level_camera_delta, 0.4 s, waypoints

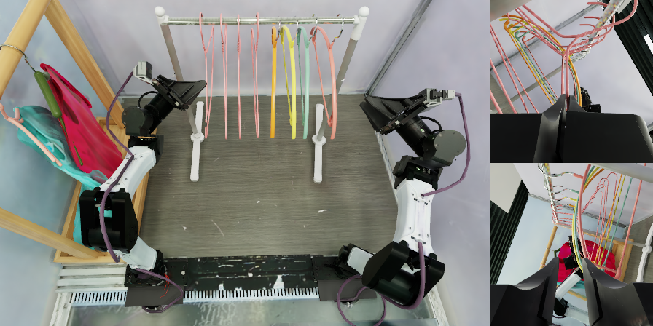R 306 510 431, -59 -22 78, 6 95 31, 31. L -113 534 514, 69 -41 60, -3 -84 -53, 3. Camera 947, 1 89 46, 100 -1 0

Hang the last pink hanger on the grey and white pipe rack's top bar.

R500500500500500500501 L502505504500499500497
